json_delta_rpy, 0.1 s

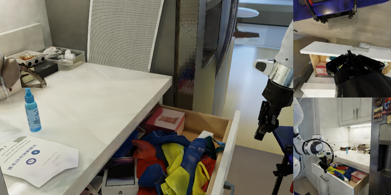R 360 30 -16, 19 -3 -98, 19 98 1, 0. Camera 630 712 437, 6 -89 -45, -100 -6 0

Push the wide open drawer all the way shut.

{"arm": {"position": {"x": 5.6, "y": -0.8, "z": -22.0}, "rotation": {"roll": 1.2, "pitch": -0.5, "yaw": -1.6}}}
